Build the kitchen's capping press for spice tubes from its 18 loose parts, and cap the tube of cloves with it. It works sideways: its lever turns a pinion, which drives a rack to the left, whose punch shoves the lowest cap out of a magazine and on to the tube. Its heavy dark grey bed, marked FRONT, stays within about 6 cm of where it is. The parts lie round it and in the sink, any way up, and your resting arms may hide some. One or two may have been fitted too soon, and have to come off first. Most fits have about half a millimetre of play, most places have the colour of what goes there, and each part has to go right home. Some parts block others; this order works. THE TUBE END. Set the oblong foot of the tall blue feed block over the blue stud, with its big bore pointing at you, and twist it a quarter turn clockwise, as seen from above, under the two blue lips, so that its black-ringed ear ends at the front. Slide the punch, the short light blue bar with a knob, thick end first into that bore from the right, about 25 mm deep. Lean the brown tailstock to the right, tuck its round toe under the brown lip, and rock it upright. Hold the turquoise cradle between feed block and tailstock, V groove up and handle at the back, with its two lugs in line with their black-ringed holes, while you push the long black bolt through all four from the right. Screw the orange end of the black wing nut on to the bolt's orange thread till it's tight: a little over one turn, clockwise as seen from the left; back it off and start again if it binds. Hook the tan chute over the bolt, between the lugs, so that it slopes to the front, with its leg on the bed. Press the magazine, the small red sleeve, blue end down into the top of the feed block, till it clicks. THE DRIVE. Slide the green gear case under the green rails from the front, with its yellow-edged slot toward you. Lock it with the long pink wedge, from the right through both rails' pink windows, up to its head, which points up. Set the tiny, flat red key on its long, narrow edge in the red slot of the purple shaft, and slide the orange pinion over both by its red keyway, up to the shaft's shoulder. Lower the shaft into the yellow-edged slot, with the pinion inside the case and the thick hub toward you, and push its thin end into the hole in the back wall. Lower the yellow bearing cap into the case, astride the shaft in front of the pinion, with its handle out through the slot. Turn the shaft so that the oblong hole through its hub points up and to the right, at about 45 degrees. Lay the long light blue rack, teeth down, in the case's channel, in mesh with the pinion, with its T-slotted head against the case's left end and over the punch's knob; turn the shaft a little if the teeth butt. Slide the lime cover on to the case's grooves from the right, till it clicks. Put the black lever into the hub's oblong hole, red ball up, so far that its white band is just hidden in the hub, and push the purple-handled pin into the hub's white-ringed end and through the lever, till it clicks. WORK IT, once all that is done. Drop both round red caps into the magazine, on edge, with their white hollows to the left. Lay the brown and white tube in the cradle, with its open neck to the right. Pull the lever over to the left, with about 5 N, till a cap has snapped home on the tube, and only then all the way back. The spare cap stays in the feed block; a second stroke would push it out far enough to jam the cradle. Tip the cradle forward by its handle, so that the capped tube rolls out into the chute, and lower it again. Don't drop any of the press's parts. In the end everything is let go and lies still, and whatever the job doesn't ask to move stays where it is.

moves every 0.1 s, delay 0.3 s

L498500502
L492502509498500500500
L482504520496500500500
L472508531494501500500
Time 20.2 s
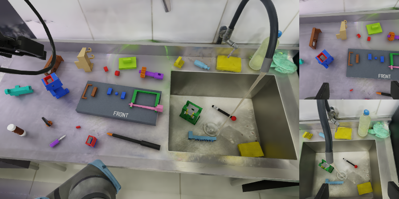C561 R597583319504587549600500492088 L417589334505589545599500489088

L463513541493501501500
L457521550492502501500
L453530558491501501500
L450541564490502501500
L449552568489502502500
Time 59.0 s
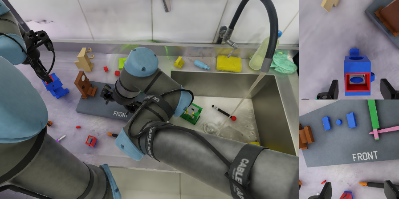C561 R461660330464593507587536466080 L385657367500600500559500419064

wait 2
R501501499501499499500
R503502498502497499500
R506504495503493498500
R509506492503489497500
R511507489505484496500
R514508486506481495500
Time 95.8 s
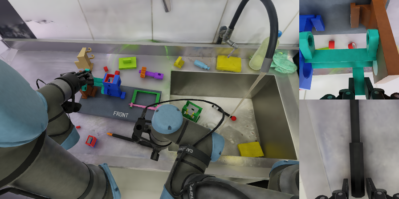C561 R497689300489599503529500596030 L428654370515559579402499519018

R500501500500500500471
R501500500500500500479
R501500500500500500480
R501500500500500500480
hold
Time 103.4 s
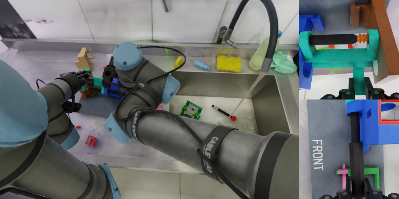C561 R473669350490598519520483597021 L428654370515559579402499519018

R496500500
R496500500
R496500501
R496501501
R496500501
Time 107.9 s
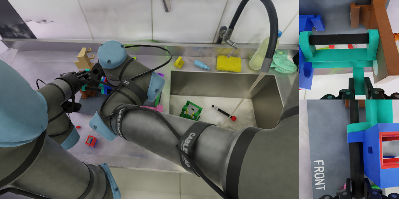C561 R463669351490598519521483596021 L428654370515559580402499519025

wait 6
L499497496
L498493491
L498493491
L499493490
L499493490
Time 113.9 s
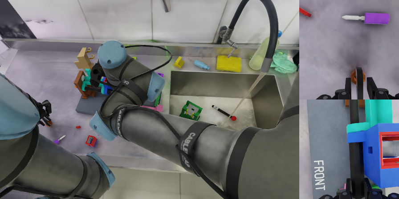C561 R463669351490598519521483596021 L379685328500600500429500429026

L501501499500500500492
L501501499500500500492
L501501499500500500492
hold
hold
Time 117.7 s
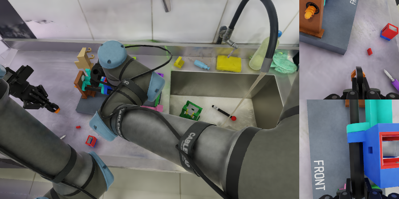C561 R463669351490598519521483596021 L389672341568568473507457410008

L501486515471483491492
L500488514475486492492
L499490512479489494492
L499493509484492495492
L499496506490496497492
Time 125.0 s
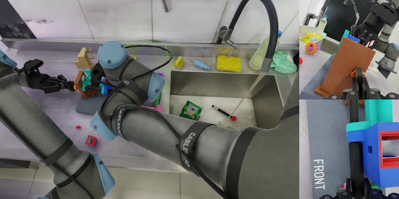C561 R464670351491598519521483596021 L407667362598500480481473406008

R497499500 L503498499560500488492
R497498500 L503498499560500488492
R497498500 L503499499559500488492
R497498500 L503499499559500488492
R497498500 L502500499559500487492
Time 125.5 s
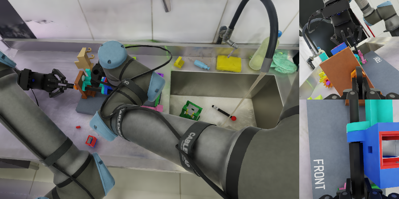C561 R464670351491598519521483596021 L408667362598500481485565425008

R497498500 L502500499549500490492
R497498500 L502500499538500492492
R498498501 L502499499519500496492
R498498501 L502499499508501498492
R498498501 L502499499
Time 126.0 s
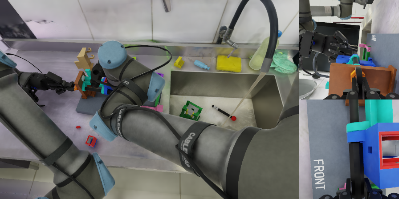C561 R463670351491598519521483596021 L408667362598500481499600493008

R498498500
R498498500
R498498500
R498498500
R498498500
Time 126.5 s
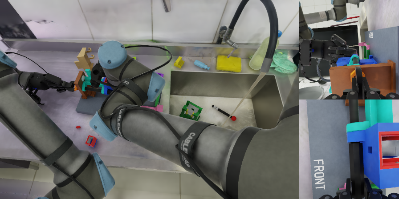C561 R463670351491598519521483596021 L408667362598500480501600505008

R498498500
R498498500
R498498500
R498498500
R498498500
R498498500 L502500500499500500540
R498498500 L502500500500500500540
R498498500 L502500500500500500540
R499499501 L500500499500500500536
L500499500500500500522
L500499500500500500509
hold
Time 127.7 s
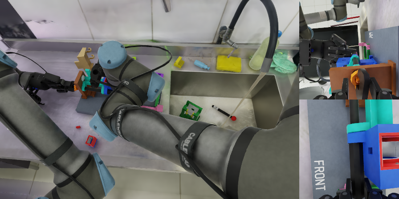C561 R463669351490598519521483596021 L408667362598500480501600505040

hold
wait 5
L500500500489500502500
L500500500478500504500
L500500500458500508500
L500501500447500511500
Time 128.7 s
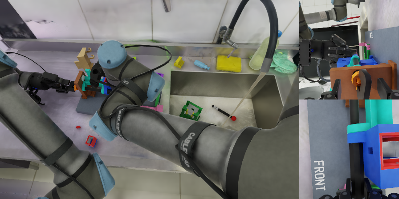C561 R463669351490598519521483596021 L408667362598499480501600503056

L500501500439500512500
L499501499440500512500
L499500499439500512500
L499500499439501512500
L500500500439500512500
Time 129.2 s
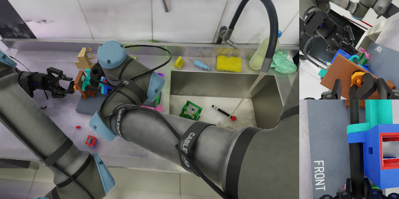C561 R463669351490598519521483596021 L409667362598500480488577438056

L500501500440500512500
L500501500439500512500
L500501500439501512500
L500501500439501512500
L500501500439501512500
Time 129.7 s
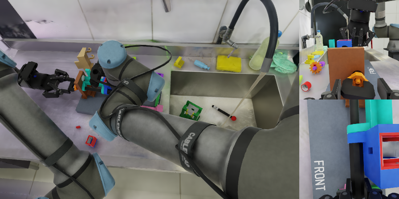C561 R463669351490598519521483596021 L408667362598500481481481404056

L500501499439500512500
L500501500439500512500
L501502500450500509500
L501502500461500507500
L500502500481500504500
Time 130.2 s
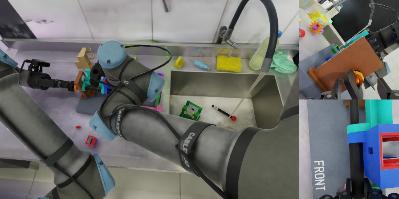C561 R463669351490598519521483596021 L408667362598500480492408462056

L499501501492500502500
L499501501500500500460
L499500501500500500460
L500501500500500500460
L500501500500500500461
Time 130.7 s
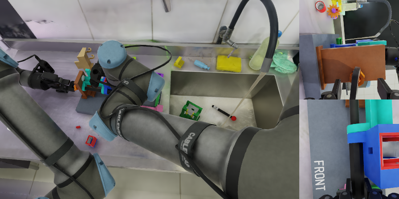C561 R463669351490598519521483596021 L408667362598500480499400495055

L500501500500500500478
L500501500500500500485
L500501500500500500492
L500501500500500500492
L500501500500500500492
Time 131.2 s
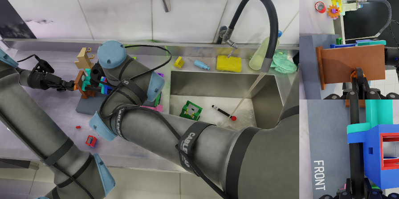C561 R463669351490598519521483596021 L408667362598500481499400495009

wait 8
L500500500511500498492
L500500500522500496492
L501500500541500492492
L501499500552500490492
L501499500561500488492
L501499500561500488492
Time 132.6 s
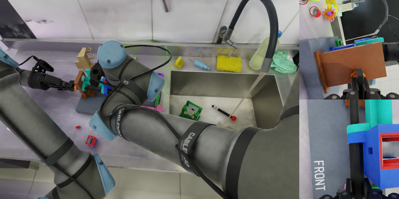C561 R463669351490598519521483596021 L408667362598500480494404472008

L501499500561500488492
L501499500561499488492
L501498500561499488492
L501498500561499488492
L501498500561500489492
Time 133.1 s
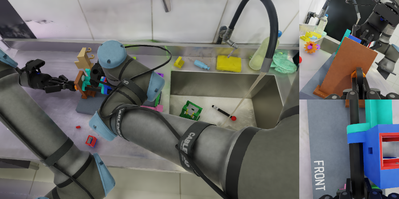C561 R463669351490598519521483596021 L409668362598500480481461410008

L501498500561500488492
L501498500561500488492
L501498500561500488492
L501499500561500488492
L500499500561500488492
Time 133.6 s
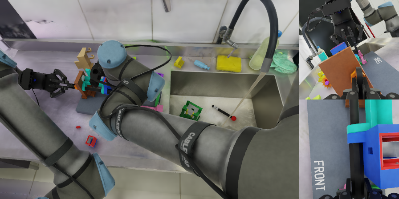C561 R463669351490598519521483596021 L409667362598500480485563424008

L500499500550500490492
L500499500539500493492
L500499500519500496492
L500499500508500498492
hold
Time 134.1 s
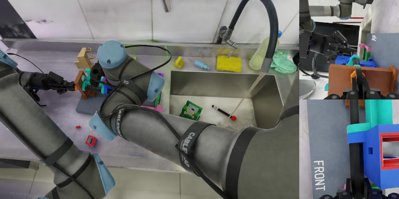C561 R463669351490598519521483596021 L409667362598500481500600498008

hold
hold
L500499500500500500540
L500499500500500500540
L500499500500500500540
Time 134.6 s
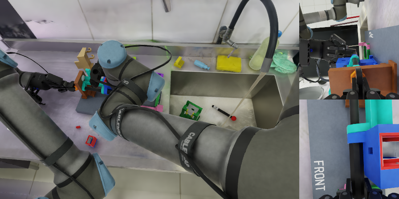C561 R463669351490598519521483596021 L409667362598500480501600505008

L500500500500500501536
L500500500500500501522
L500500500500500500509
hold
hold
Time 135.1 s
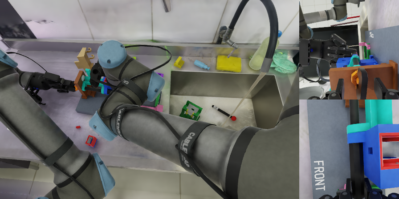C561 R463669351490598519521483596021 L409667362598500480501600505056

hold
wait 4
L500500500489500502500
L500500500478500505500
L500500500459500509500
L500500500448500511500
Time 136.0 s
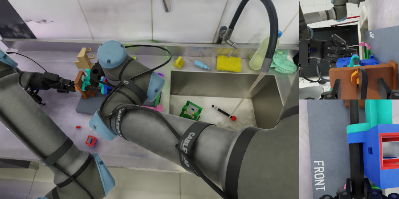C561 R463669351490598519521483596021 L409667362598500480501600504056

L500499500439500512500
L500499500439500512500
L500498499439500512500
L500499499440500512500
L500499499439500512500
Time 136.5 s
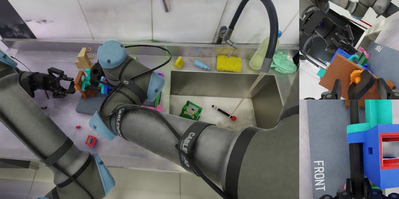C561 R463669351490598519521483596021 L409668362598500480486571431056

L500499500439500512500
L501498500439500512500
L500498500440500512500
L500499500440500512500
L500499500440500512500
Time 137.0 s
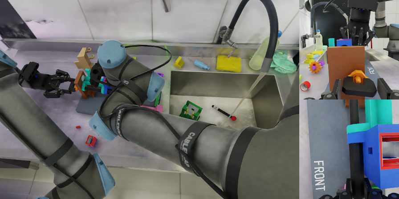C561 R463669351490598519521483596021 L409668362598500480481480404056

L501499500439500512500
L501499500439500512500
L500500500450500510500
L500500500461500507500
L499500500481500503500
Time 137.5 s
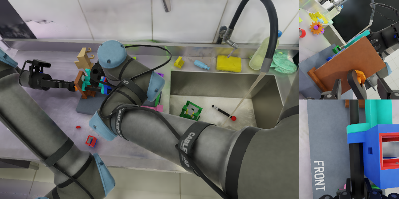C561 R463669351490598519521483596021 L409667362598500481493408462056

L499499500492500501500
L499499500500500500460
L499500500500500500460
L499500500500500500460
L499500500500500500461
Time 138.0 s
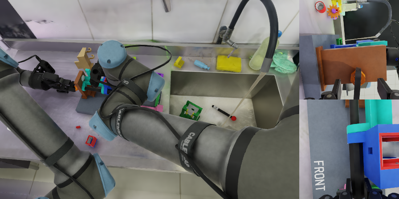C561 R463669351490598519521483596021 L409667362598500481499400495055

L500499500500500500478
L500499500500500500485
L500500500500500500492
L500500500500500500492
L500500500500500500492
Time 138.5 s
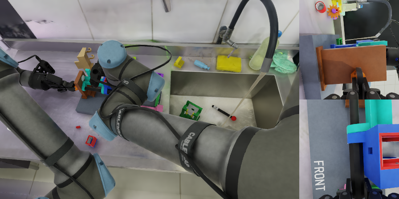C561 R463669351490598519521483596021 L409667362598500481499400495008

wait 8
L500500500510500498492
L500500500520500496492
L501500500537500493492
L501500500547500491492
L501499500555500490492
L501500500556500490492
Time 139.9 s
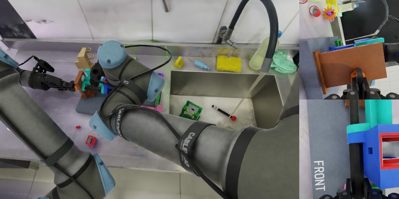C561 R463669351490598519521483596021 L409667362598500481494404474008

L501500500555500490492
L501500500555500489492
L500499500555500489492
L501499500555500489492
L501500500555500489492
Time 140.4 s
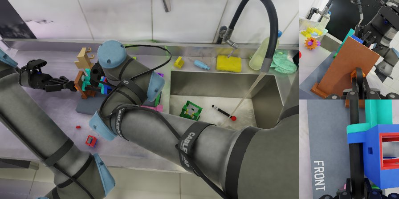C561 R463669351490598519521483596021 L409667362598500480483452414008

L501500500555500489492
L501500500555499489492
L501500500555499489492
L501500500554499489492
L501500500555500489492
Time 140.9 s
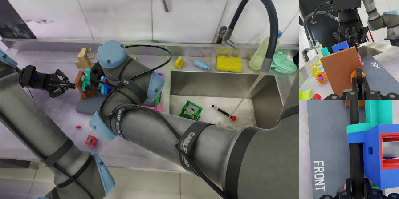C561 R463669351490598519521483596021 L410667362598500480482546413008

L501500500545500491492
L500500500535500493492
L500500500517500497492
L500500500508500499491
hold
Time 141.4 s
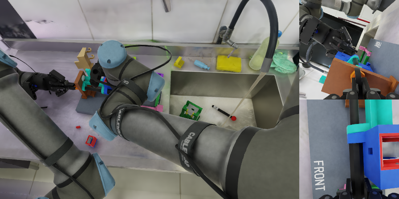C561 R463669351490598519521483596021 L410667362598500481494595469009

hold
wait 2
L500499501500500500516
L500499501500500500516
L500499501500500500516
L501500500500500500507
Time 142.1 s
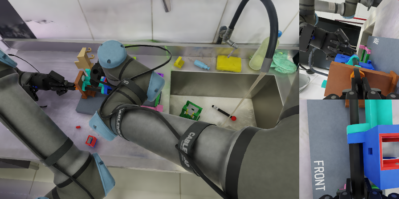C561 R463669351490598519521483596021 L410667362598500481495597475010

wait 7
L497500500
L494500501
L492500501
L492501501
L493501501
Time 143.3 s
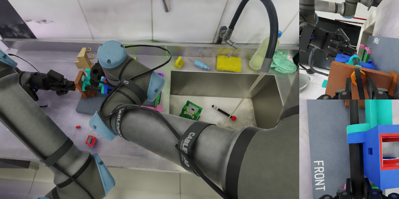C561 R463669351490598519521483596021 L409667362598500481495597475025

L493501501
L494501501
L495501501
L495501501
L495500501
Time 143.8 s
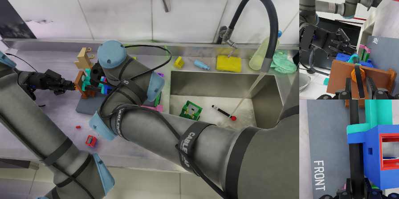C561 R463669351490598519521483596021 L407667362598500481495597475025

L495500501
L496501501
L496501500
L496501500
L496500500
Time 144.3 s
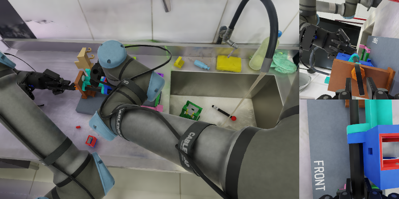C561 R463669351490598519521483596021 L405667363598500481495597475025

L496501501
L496501501
L496501501
L496500501
L496501500
